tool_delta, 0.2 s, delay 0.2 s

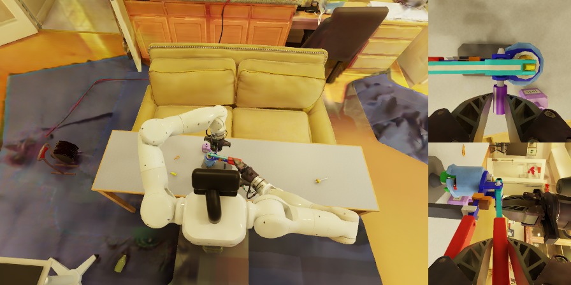R 117 1109 506, -64 12 76, -13 -99 4, 15. L 13 1119 579, -2 100 -6, -95 0 30, 14. Camera 1500, 0 87 49, 100 0 0

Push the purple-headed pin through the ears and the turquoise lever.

R500500500500500500485 L508498501501501500486
